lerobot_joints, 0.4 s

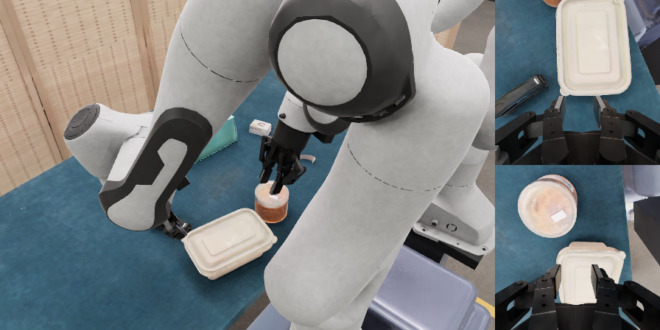R joints 33 -13 20 -163 55 166 61, 282 58 158, 12 35 -93, -96 27 -2, 34. L joints -2 -11 17 -156 -21 134 93, 350 280 145, -9 -34 -94, -95 31 -2, 34. Camera -151 606 820, 51 -55 -66, -74 -68 0
{"right_j1.pos": 32.9, "right_j2.pos": -12.9, "right_j3.pos": 20.4, "right_j4.pos": -163.0, "right_j5.pos": 55.5, "right_j6.pos": 166.3, "right_j7.pos": 61.1, "right_grip.pos": 41, "left_j1.pos": -2.4, "left_j2.pos": -10.6, "left_j3.pos": 16.7, "left_j4.pos": -156.4, "left_j5.pos": -21.2, "left_j6.pos": 134.3, "left_j7.pos": 93.3, "left_grip.pos": 40}

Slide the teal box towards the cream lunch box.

{"right_j1.pos": 23.2, "right_j2.pos": -10.0, "right_j3.pos": 9.3, "right_j4.pos": -158.8, "right_j5.pos": 47.1, "right_j6.pos": 158.0, "right_j7.pos": 48.9, "right_grip.pos": 41, "left_j1.pos": -7.0, "left_j2.pos": -2.1, "left_j3.pos": 10.4, "left_j4.pos": -144.8, "left_j5.pos": -19.7, "left_j6.pos": 135.9, "left_j7.pos": 77.8, "left_grip.pos": 46}
